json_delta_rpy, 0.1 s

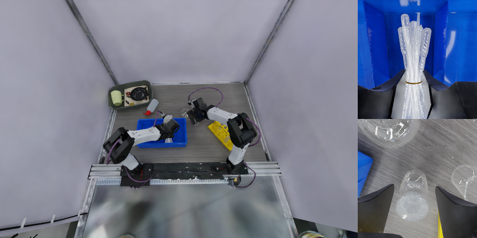R 348 -105 51, 42 24 -88, 50 -87 0, 70. L 248 101 37, 58 0 -81, 0 -100 0, 24. Camera -165 6 966, 50 2 -87, -1 -100 -3

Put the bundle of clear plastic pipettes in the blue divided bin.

{"right": {"grip": 0.77}, "left": {"position": {"x": 0.5, "y": -0.1, "z": 0.3}, "rotation": {"roll": -0.1, "pitch": -0.3, "yaw": 0.2}, "grip": 0.00}}
